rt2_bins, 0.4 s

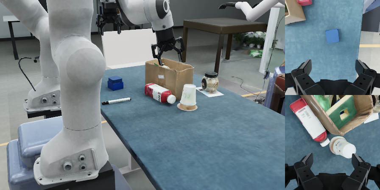R 470 17 216, 26 -4 -97, 88 -40 25, 76. L 319 370 297, 0 0 -100, -100 -1 0, 85. Camera -143 -932 518, 41 83 -38, 90 -44 1

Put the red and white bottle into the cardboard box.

0 123 125 89 119 115 180 27 128 128 128 128 128 128 0
